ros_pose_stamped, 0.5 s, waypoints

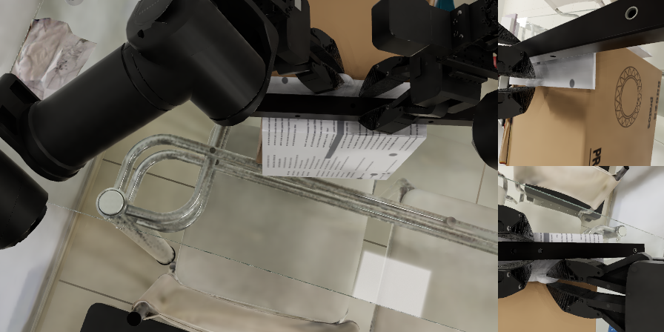R 530 -149 292, -10 42 -90, 97 25 1, 25. L 563 -104 285, 11 -58 -81, 97 26 -5, 9. Camera 235 -85 1010, 24 7 -97, 29 -96 0
right_pose: {position: {x: 0.5301, y: -0.1490, z: 0.2915}, orientation: {x: -0.597, y: -0.771, z: -0.139, w: 0.175}}
right_gripper: {position: 0.0251}
left_pose: {position: {x: 0.5628, y: -0.1036, z: 0.2846}, orientation: {x: 0.574, y: 0.758, z: -0.207, w: 0.232}}
left_gripper: {position: 0.0087}

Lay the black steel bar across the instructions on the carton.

right_pose: {position: {x: 0.5304, y: -0.1489, z: 0.2919}, orientation: {x: -0.597, y: -0.771, z: -0.139, w: 0.176}}
right_gripper: {position: 0.0425}
left_pose: {position: {x: 0.5628, y: -0.1036, z: 0.2846}, orientation: {x: 0.574, y: 0.757, z: -0.207, w: 0.232}}
left_gripper: {position: 0.0000}
